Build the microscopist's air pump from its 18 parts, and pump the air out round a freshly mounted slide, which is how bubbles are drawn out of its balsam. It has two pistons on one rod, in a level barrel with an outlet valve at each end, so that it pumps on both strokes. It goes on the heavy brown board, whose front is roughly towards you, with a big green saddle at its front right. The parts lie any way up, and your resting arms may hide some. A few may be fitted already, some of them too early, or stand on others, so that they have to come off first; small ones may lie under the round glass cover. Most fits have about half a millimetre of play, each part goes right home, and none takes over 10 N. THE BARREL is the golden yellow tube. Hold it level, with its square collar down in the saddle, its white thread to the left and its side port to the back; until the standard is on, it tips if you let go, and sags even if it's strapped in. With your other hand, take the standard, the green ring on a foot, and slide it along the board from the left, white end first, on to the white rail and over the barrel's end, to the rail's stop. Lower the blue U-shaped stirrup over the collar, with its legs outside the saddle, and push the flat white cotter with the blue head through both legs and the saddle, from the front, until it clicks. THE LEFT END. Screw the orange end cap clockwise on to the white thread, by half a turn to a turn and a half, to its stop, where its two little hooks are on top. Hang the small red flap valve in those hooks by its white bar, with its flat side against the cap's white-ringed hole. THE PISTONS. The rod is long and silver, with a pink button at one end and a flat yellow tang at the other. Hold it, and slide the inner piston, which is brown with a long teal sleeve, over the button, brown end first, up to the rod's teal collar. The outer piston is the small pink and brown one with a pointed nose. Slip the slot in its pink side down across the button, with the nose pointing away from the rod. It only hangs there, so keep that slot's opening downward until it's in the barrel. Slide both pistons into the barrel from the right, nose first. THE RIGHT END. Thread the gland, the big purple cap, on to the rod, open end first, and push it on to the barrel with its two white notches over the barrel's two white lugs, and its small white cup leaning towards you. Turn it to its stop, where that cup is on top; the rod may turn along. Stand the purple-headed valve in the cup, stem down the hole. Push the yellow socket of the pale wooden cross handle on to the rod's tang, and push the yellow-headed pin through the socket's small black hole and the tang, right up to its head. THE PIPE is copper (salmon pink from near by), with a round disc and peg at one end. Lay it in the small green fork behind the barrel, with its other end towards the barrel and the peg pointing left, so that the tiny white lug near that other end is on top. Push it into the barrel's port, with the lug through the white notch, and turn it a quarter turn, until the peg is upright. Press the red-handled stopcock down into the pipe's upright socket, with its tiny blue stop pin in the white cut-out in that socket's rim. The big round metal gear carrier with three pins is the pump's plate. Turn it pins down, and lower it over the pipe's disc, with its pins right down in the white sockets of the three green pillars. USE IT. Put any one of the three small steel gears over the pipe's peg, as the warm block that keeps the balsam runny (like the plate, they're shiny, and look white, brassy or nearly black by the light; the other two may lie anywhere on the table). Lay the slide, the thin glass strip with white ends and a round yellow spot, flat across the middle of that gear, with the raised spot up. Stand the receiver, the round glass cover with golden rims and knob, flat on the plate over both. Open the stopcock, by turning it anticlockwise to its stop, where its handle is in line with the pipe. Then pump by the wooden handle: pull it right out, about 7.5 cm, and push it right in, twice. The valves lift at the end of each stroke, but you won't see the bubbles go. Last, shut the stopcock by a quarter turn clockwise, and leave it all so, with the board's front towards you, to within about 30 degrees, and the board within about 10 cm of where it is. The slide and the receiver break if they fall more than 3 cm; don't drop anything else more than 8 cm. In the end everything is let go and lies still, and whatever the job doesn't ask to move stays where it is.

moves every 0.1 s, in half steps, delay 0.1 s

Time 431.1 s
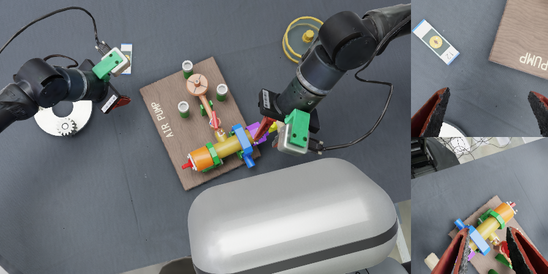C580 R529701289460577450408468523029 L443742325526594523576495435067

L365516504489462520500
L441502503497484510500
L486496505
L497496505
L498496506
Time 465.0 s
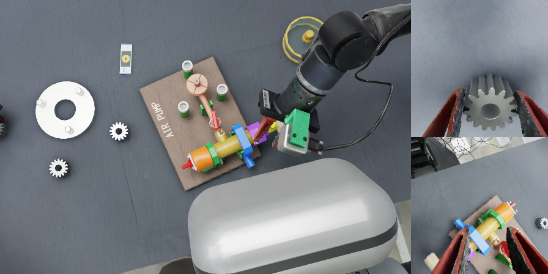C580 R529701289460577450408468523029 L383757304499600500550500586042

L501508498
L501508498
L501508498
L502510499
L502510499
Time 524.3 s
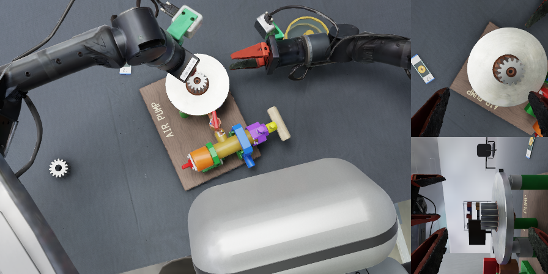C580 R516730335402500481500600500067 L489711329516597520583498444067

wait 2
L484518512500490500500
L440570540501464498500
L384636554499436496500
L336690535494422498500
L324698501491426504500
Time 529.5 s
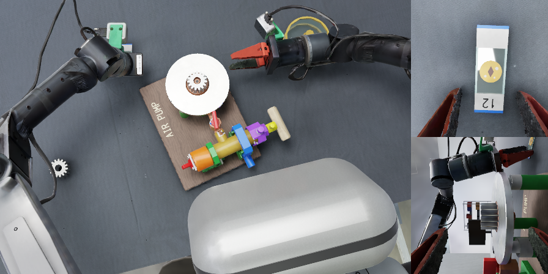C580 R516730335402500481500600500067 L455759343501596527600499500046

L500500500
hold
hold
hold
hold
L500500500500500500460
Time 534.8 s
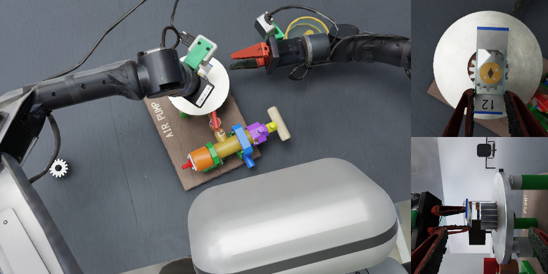C580 R516730335402500481500600500067 L496724321516596523583500444025

L500512500
L500514500
L501514498
L501512498
L502512499
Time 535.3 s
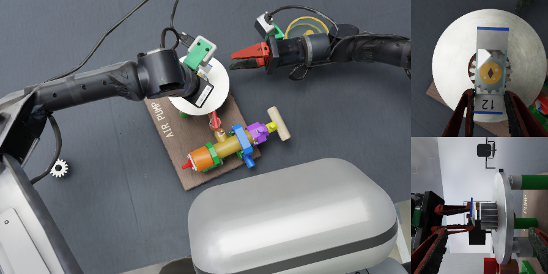C580 R516730335402500481500600500067 L495725322516596523583500444025

L502512499
L503512497
L501512496
L501512498
L501512498
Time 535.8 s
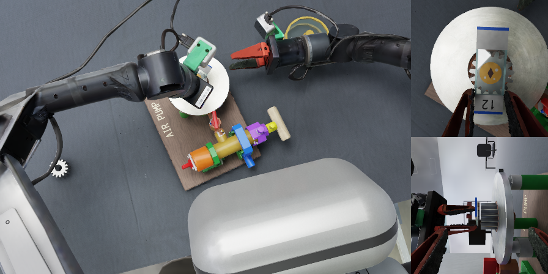C580 R516730335402500481500600500067 L495727322516596523583500444025

L502512499
L502512499
L503512497
L501510496
L501510496
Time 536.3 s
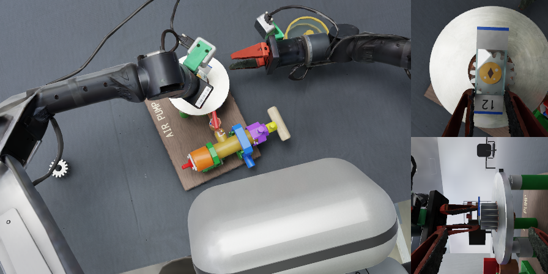C580 R516730335402500481500600500067 L495728322516596524583500445025

L501510496
L501510496
L501510496
L500500500
hold
L500498500
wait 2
L498490499502500501490
L496482501
L498484501
L498490499
L500492500
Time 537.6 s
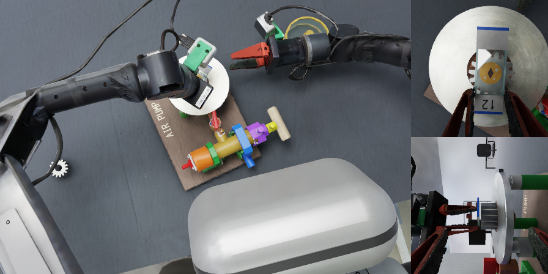C580 R516730335402500481500600500067 L495727322516596523583499444025

L500492500
L500492500
L500492500
L499494502
hold
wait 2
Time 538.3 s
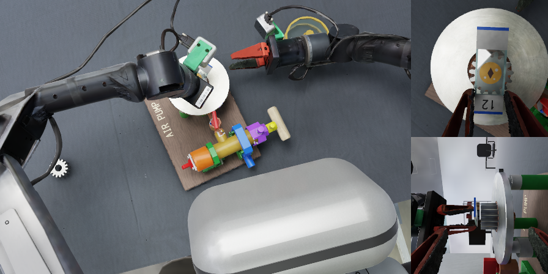C580 R516730335402500481500600500067 L495726322516596524583500444025

hold
L498502499
L499506498
L499510498
L501508498
L501508498
L502508499
L503510497498500501490
L503512497
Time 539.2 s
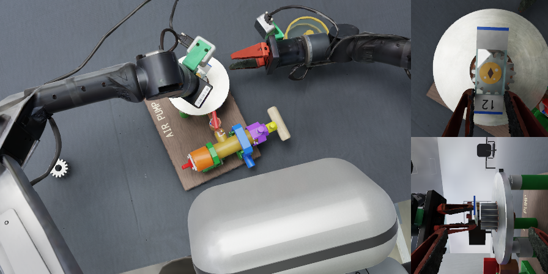C580 R516730335402500481500600500067 L495726322516596524583500444025

L501512496
L503512497
L503512497
L501512496
L501510498
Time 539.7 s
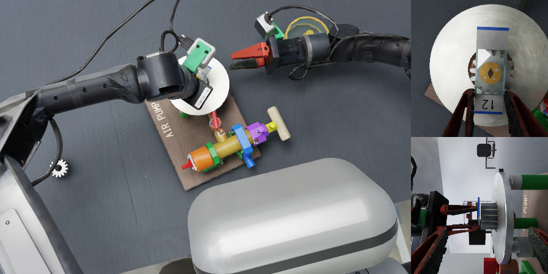C580 R516730335402500481500600500067 L495728322516596524583500445025

L501510498
L502510499
L503510497
L503510497
L501510498
L500500500
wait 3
L500500500500500500520
L500500500500500500520
L500500500500500500515
hold
hold
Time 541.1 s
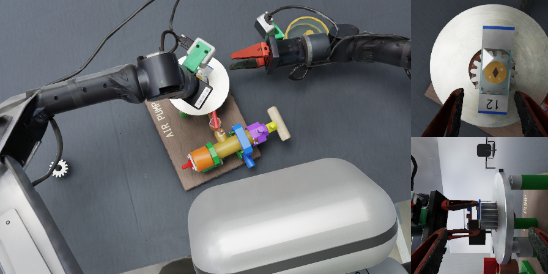C580 R516730335402500481500600500067 L495728322516596524583500445043

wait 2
L497476497
L492454492
L491426494
L487408501506498502500
L490434508508498502500
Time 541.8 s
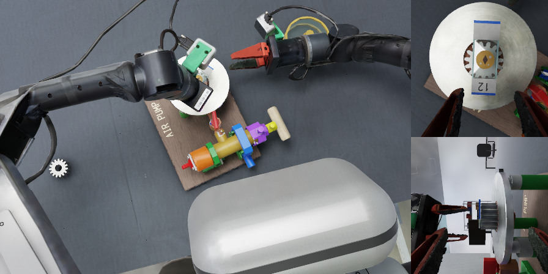C580 R516730335402500481500600500067 L495718319516596521583498444043

L492468508506500502500
L495490503
hold
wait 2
R500500500502498499500
R505500497511496497500
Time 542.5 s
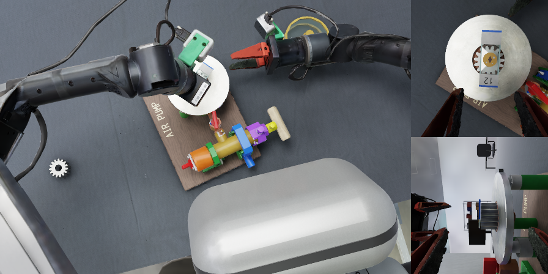C580 R516730334402501481501600501067 L494714320515596524583500445043

R511498497521492497500
R519496497532488496500
R527496499541484492500
R535498499548480492500
R543500503554476490500
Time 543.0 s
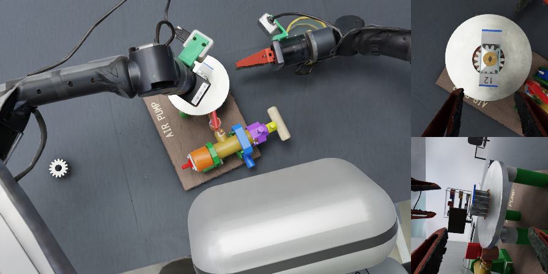C580 R521731332405513471504595530067 L494714320515596524583500445043

R547506508557476486500
R554508516560474485500
R562510525562472483500
R569512535563470481500
R574512542563470480500
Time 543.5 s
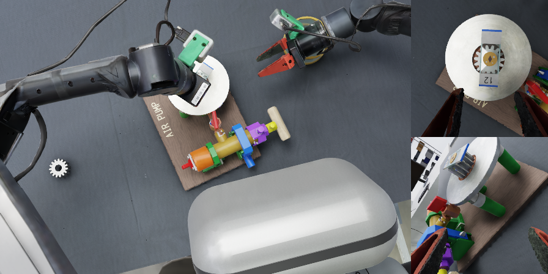C580 R535735336418544464502565576067 L494714320515596524583500445043

R575510551561472479500
R578506556558474478500
R579502560554476477500
R575498561550478476500
R569492560543482476500
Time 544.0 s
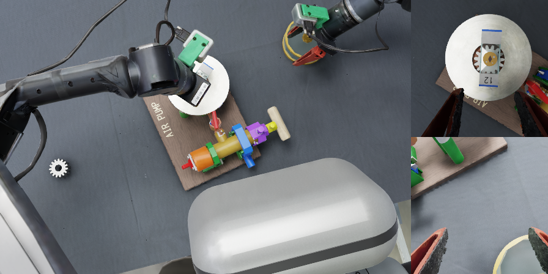C580 R554739349438575477490522597067 L494714320515596524583500445043

R560488553536484481500
R552488547529488483500
R540490535522492487500
R523492521512494493500
R510496509505498497500
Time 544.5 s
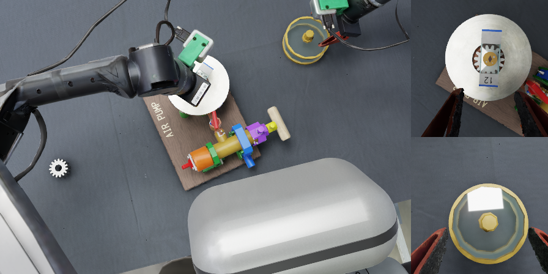C580 R565737359450586490482501598067 L494714320515596524583500445043

R503498503
R503498503
hold
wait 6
R496508499500498500471
R492514498501496498471
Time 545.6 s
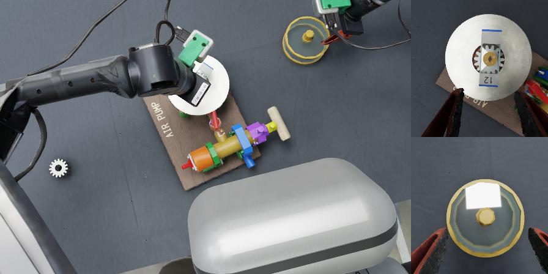C580 R565737359450586490481500598055 L494714320515596524583500445043

R488520497499496498483
R486522496
R487518494
R487516494500496500500
R488516497500494500500
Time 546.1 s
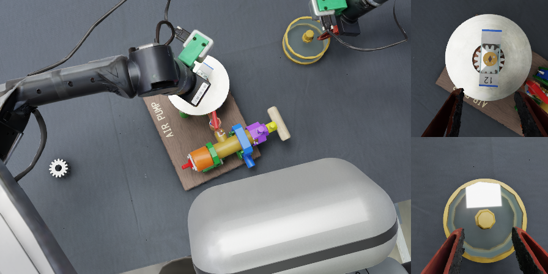C580 R564740359452587490480500598039 L494714320515596524583500445043

R487518494
R487516494
R487514494498496499500
R488514497
R488512497
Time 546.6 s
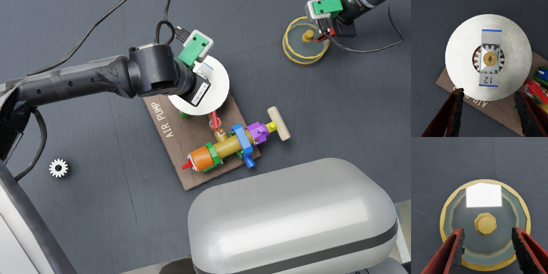C580 R563742359452587489477500597039 L494714320515596524583500445043

R491512496
R493510496498496499500
R493510496
R491510496
R491510494
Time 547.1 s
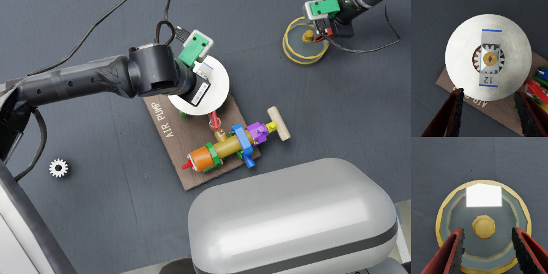C580 R562744359453587488476500597039 L494714320515596524583500445043

R491510496
R491510496
R491510496500496500500
R491510496
R491508496
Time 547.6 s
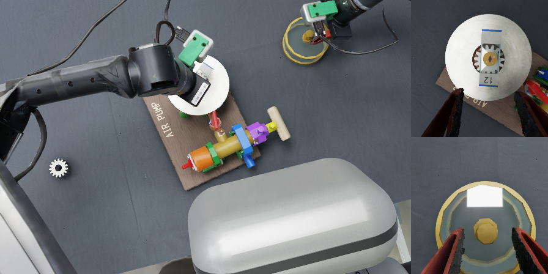C580 R562745359453587487475501597039 L494714320515596524583500445043

R491508496
R491510496
R491510496
R493510496498496499500
R492508498
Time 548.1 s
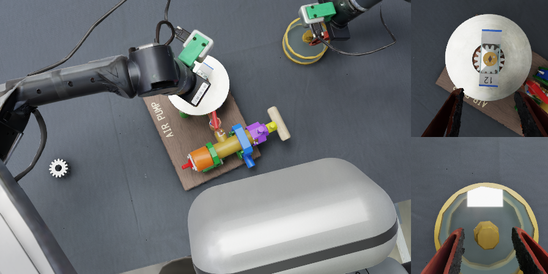C580 R561746359453587487474500597039 L494714320515596524583500445043

R492506498
R493504494
R495504495
R495504495
R495504495
R497502497
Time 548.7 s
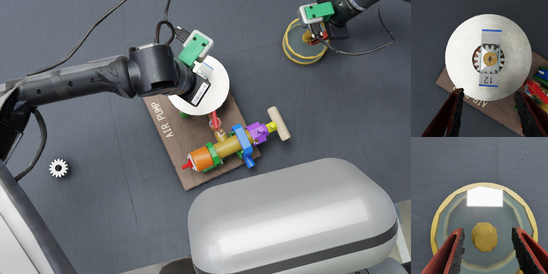C580 R561747359454588487473501596039 L494714320515596524583500445043

hold
hold
R500500500500500500461
R500500500500500500461
R500500500500500500476
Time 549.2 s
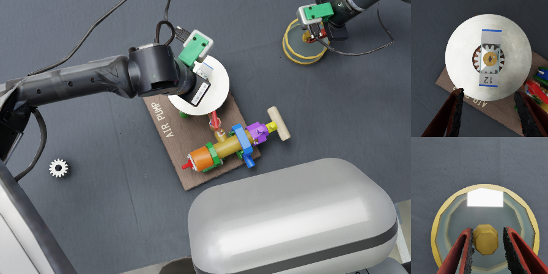C580 R560747359454588486473501596018 L494714320515596524583500445043

R499500502500502500483
R499500502500500500483
R500500500500500500483
R500462500
R499422498
R499396502
R507390514
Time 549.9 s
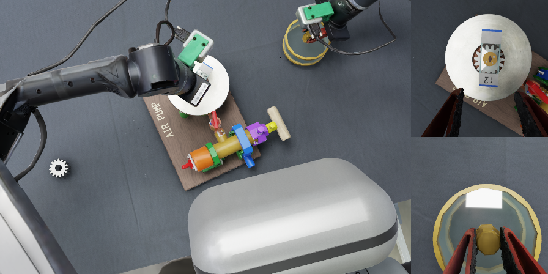C580 R559738357455588485472502596018 L494714320515596524583500445043

R507392512
R504394509
R502394509
R504394507
R504392507
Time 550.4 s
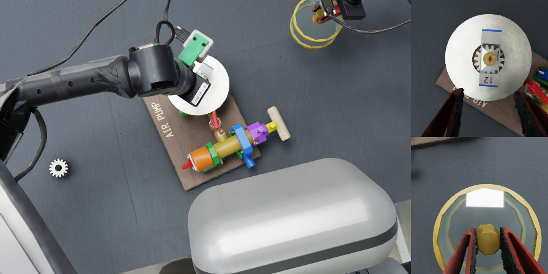C580 R560715357455588485472502596018 L494714320515596524583500445043

R504392507
R502430507
R501468504
R504490501
R504494501
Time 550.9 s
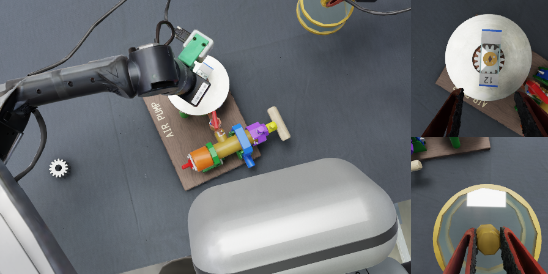C580 R560702358454588486472501596018 L494714320515596524583500445043

R504494501
R504494501
R504494501
R502494501
hold
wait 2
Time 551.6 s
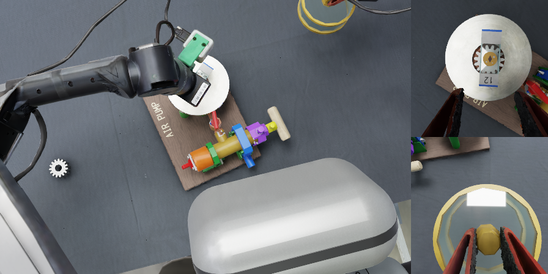C580 R560701358454588486473501596018 L494714320515596524583500445043

hold
L482490499
L434464493499500502500
L380432483
L351406477504496501500
L358406473506492500500
L398430479507492498500
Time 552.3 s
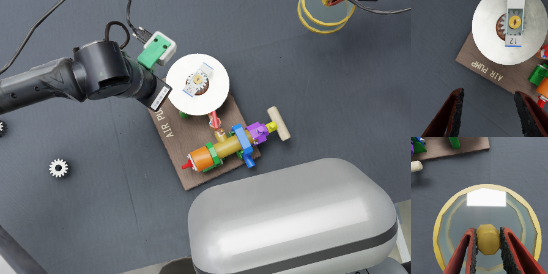C580 R560701358454588486473501596018 L471701313515596522582500443043

L449464491505494497500
L484488498
hold
hold
hold
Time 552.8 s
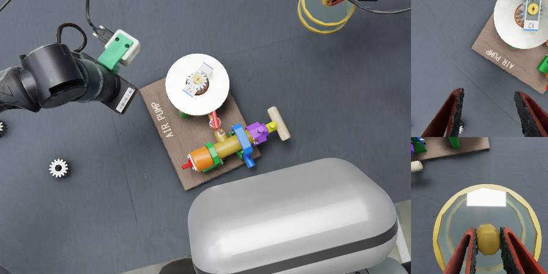C580 R560701358454588486473501596018 L465696312516596524583500445043

hold
R481504495
R434516485501496498490
R370530466501488496490
R305540432501480496490
R270542398502476501490
R269540371501472504490
